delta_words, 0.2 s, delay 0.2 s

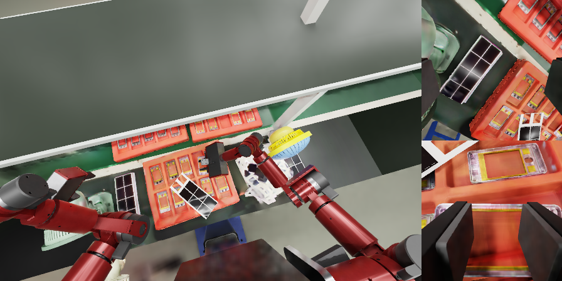R -40 812 136, -63 77 -8, -13 0 99, 32. L -460 605 29, -8 96 26, 57 -17 81, 78. Camera 904, 0 95 31, 100 0 0

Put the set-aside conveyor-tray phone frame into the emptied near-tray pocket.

R left 6 up 1 away 5 ccw 3 open 7
